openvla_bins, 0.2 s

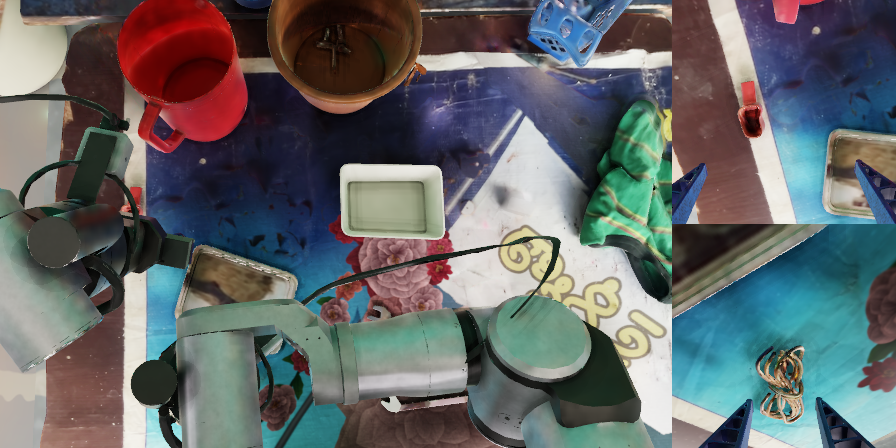R -172 218 797, -22 26 94, 68 73 -4, 44. L -233 4 733, 0 -16 99, 98 20 3, 103. Camera 848, 4 -10 -99

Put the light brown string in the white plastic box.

128 129 137 128 128 128 109 128 128 128 128 128 128 255
